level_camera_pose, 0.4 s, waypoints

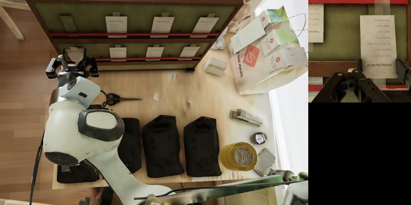R -157 633 323, -8 36 93, -100 0 -9, 56. Camera 899, 13 96 26, 99 -13 0
R461658331492536593400500491056

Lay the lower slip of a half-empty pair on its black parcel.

R475663325505560580401490513043
